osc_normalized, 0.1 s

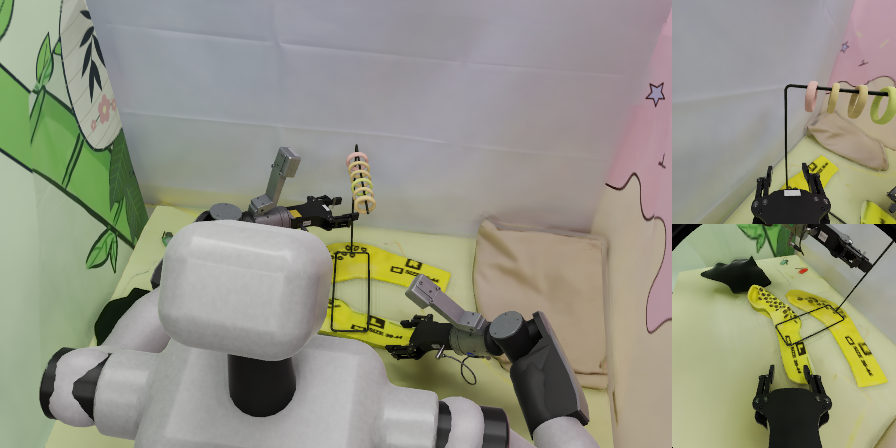R 379 -144 57, 29 71 -64, 93 -38 0, 53. L 608 0 139, 58 -75 -31, -75 -64 15, 56. Camera -360 -133 1241, 64 10 -76, 15 -99 0

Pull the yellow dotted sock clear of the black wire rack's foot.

[0.005, 0.014, -0.028, -0.007, 0.001, 0.012, -0.48, 0.018, -0.019, -0.011, 0.000, 0.000, 0.000, -0.57]
